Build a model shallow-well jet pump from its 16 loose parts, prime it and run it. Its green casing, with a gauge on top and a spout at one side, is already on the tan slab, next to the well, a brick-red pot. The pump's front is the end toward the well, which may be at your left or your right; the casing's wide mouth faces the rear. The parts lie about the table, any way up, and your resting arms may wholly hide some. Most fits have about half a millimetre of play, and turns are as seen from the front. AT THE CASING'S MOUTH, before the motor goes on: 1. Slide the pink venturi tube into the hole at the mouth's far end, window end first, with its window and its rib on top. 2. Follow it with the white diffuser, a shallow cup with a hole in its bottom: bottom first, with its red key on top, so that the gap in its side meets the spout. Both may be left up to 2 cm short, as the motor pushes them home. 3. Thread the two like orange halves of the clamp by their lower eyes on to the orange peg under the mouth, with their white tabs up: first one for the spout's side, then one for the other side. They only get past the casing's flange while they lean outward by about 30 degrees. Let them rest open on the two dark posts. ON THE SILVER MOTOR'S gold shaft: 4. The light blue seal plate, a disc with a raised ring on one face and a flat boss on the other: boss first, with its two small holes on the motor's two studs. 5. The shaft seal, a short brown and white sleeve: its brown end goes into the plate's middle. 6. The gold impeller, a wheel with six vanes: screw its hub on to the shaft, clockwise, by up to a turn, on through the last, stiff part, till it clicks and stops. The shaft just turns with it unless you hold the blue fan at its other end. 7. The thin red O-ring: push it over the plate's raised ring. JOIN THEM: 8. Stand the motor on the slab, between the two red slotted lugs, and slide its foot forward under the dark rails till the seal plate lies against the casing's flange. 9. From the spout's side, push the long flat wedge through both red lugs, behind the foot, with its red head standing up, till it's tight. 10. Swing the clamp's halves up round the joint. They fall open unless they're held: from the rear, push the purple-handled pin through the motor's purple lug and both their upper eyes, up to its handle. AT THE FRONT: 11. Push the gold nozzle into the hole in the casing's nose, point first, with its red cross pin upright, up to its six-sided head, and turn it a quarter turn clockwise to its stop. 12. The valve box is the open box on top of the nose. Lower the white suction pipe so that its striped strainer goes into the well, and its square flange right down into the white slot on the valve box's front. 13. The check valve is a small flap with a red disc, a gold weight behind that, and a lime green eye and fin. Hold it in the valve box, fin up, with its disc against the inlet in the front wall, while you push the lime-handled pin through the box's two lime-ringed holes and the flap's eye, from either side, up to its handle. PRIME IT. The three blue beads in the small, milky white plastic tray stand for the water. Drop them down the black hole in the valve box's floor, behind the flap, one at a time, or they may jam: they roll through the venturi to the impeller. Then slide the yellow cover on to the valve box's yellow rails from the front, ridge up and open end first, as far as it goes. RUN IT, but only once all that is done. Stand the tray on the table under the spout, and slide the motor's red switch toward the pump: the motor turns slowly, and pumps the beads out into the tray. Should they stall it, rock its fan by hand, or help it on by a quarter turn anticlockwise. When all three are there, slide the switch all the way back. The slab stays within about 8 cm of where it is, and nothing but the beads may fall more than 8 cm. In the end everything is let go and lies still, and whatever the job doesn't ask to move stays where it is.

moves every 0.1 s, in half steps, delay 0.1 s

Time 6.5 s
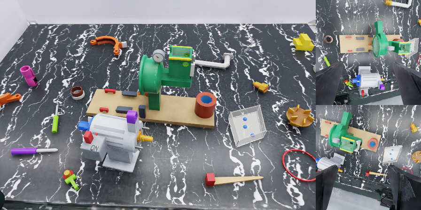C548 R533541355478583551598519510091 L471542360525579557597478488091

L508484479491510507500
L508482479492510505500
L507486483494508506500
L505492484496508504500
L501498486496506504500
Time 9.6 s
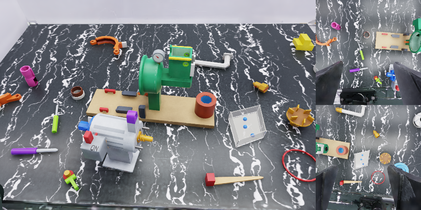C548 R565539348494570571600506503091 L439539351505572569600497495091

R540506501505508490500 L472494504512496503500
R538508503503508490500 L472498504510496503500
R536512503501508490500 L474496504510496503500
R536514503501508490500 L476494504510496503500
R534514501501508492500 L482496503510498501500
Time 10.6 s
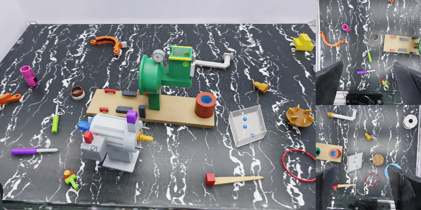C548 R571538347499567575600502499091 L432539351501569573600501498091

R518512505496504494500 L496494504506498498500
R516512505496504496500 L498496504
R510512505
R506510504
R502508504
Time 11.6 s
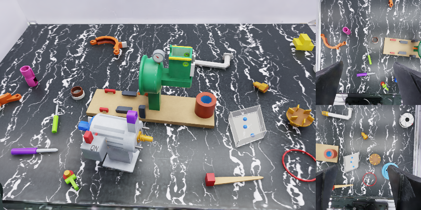C548 R574540348502568573600500497091 L432538352501566575600500499091

hold
L489528511492492499490
L478552524484484499490
L469570532480478498492
L469578542478472496488
L468582546480470494489
L468574544484470495492
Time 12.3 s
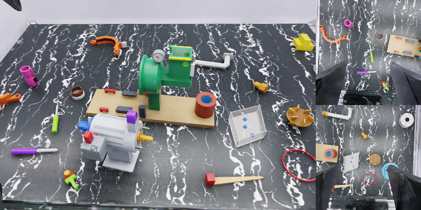C548 R574540348502568573600500497091 L428550356495575566600499509071

L464574545486466495489
L462572545488464497489
L462572545488464497492
L460576545490464499489
L458578545490462499489
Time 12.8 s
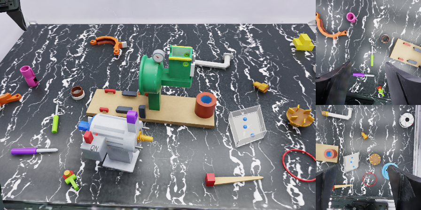C548 R574540348502568573600500497091 L422565363487582556596497526059

L458576545492462499492
L456576545492462499500
L456578545494460500500
L457578543494460502500
L457580543494460502500
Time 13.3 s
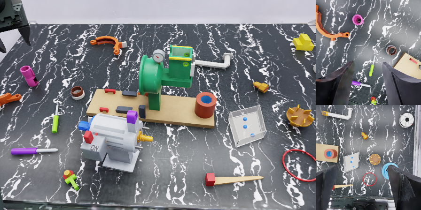C548 R574540348502568573600500497091 L416580370479586547589497545051

L457580543496460502500
L457576539496462504500
L464556527498470504500
L468546522498474504500
L471540518500476506500
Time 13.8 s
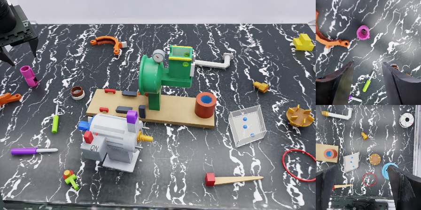C548 R574540348502568573600500497091 L411593377473588540580498559051

L473540516498478506500
L475542512496480506500
L477538506496482506500
L478530504496484506500
L478526502496486506500
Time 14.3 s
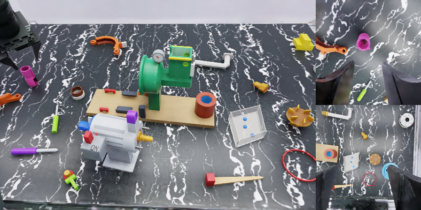C548 R574540348502568573600500497091 L408598380470587538575497566051

L478526502496486506500
L480526500494486506500
L480526500496486506500
L484520499496490506500
L484514497496490506500
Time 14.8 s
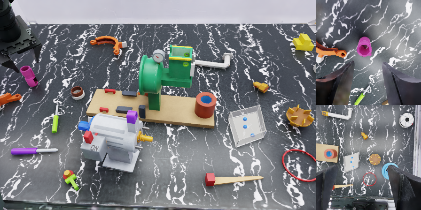C548 R574540348502568573600500497091 L407601381469588537573497569051

L486510495495492508500
L487512493493492508500
L487512493493494508500
L489512493494494506500
L491510493494496506500
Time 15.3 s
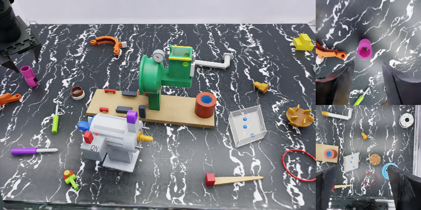C548 R574540348502568574600500497091 L406602381467588536571498570051

L492504493496496504500
L496498496
L498498496
L500498496
hold
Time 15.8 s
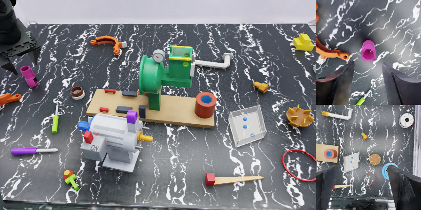C548 R574540348502568574600500497091 L405603380465587533570501571051

hold
L502496502
L502496502
L502496504
L502496504
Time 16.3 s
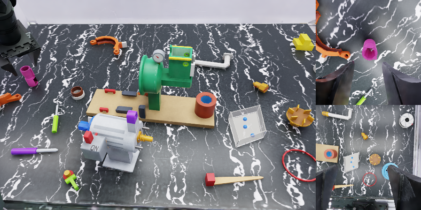C548 R574540348502568574600500497091 L405603380465588533570501571051

L502494506
L495506510
L491518513
L489528515
L489524515
L491520515504504500500
L493514515504504500500
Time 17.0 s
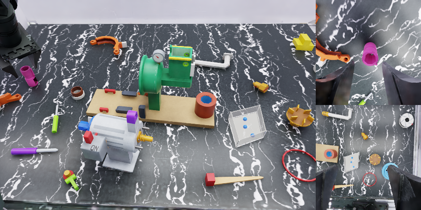C548 R574540348502568574600500497091 L403606381464588531569502572051

L493516517504506500500
L491522513
L491524513
L493520513
L497516512504506498500
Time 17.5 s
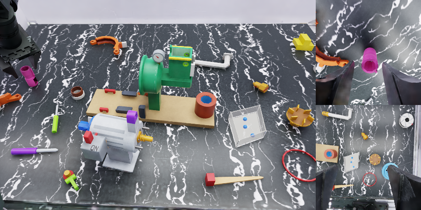C548 R574540348502568574600500497091 L402608383464588532569502572051

L499512508502506498500
L502508506
L502510502
L502510502
L502510502
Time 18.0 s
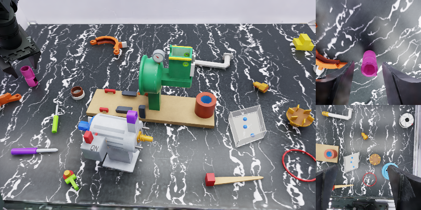C548 R574540348502568574600500497091 L401608384464587533570502572051

L504510502
L504510498
L504510496
L502508494
L502506494
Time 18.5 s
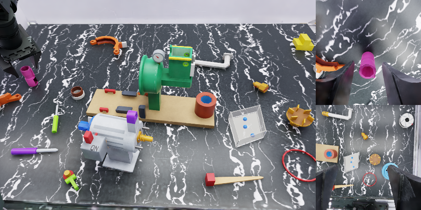C548 R574540348502568574600500497091 L402609384466587534571501570051

L500502496
hold
hold
L500500500500498502460
L500500500500498500460
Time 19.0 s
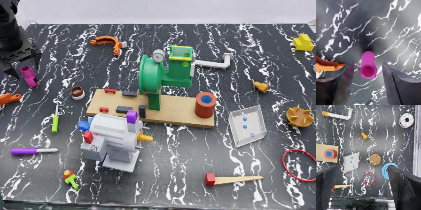C548 R574540348502568574600500497091 L402610384466588534571501570046

L500500500500498500460
L498500500500498500474
L500500500500498500474
L500498500500498502474
L500486500
L500474500
L496462498
L496450500
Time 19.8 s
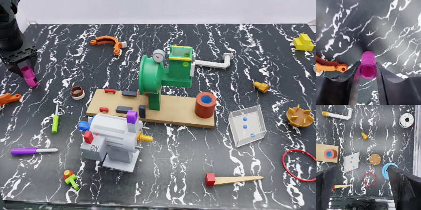C548 R574540348502568574600500497091 L402610383466588533571502570027

L496450504
L496456506
L496466504
L496468502
L496468506506498502490
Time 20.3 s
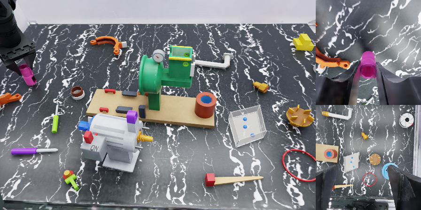C548 R574540348502568574600500497091 L402608383466589531571503570027

L496468506508498503490
L495468508508498503490
L495472508508500503490
L496474506508500503490
L498480504
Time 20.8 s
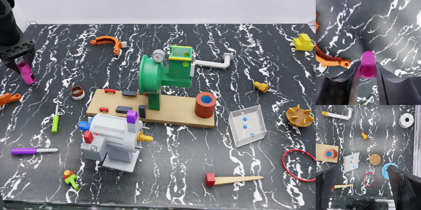C548 R574540348502568574600500497091 L402605383466588532571502571027

L500490502
hold
L500508500
L500508500
L500508500
L500508500
L500508500
L500508500
L500508500
L502508500
L502508500
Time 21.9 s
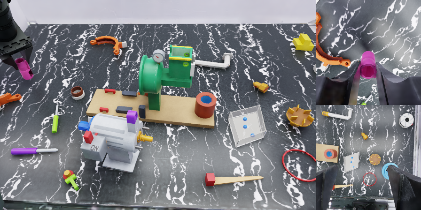C548 R574540348502568574600500497091 L401603384465587535571501571027

L500508498
L500508498
L500508498
L502508496
L515492493495502484490
L527478488495502467490
L550470482494504451490
L566462479494504443490
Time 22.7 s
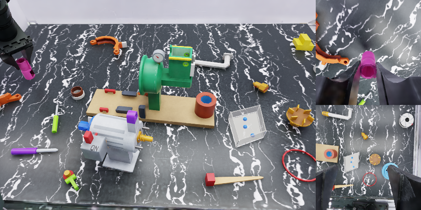C548 R574540348502568574600500497091 L403601383472590534571496570027

L586466473493504437490
L603470466493506433490
L613468465495506433490
L617464465497506434490
L593464471498504448490
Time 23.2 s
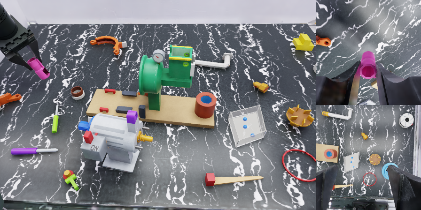C548 R574540348502568574600500497091 L415600380499595531569478569027

L593464463498504448490
L601466460496504444490
L618468453495504437490
L626466456495506433490
L603464468498504446490
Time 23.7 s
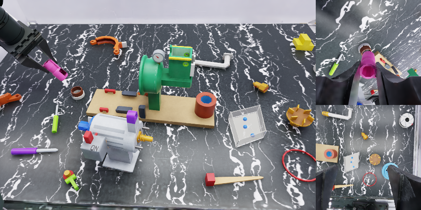C548 R574540348502568574600500497091 L430599374528592527560461570027

L600462474502504446490
L602460476504502444490
L588460479504502452490
L596458477504504448490
L600456482504504444490
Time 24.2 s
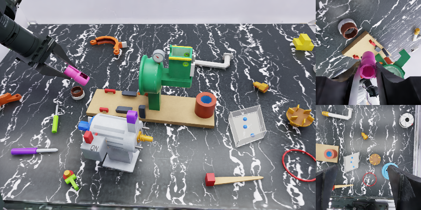C548 R574540348502568574600500497091 L444599369549584525550450571027

L586460481504504452490
L594458477502504448490
L598454480504504444490
L584456483504504450490
L592454479502506444490
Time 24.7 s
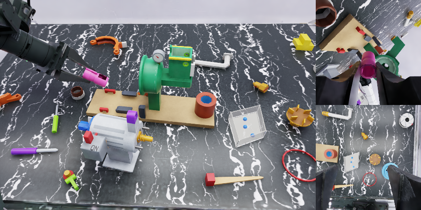C548 R574540348502568574600500497091 L458600365567571523538441572027

L594450483505506442490
L580454482504504448490
L580452480502506448490
L571444490506506450490
L569446491506506450490
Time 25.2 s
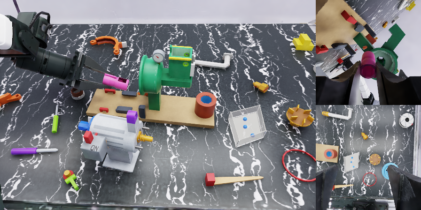C548 R574540348502568574600500497091 L471600362580555523524435572027

L559450489505508458490
L551452490503508464490
L543458491502508472490
L539466489500508476490
L535474485498510480490
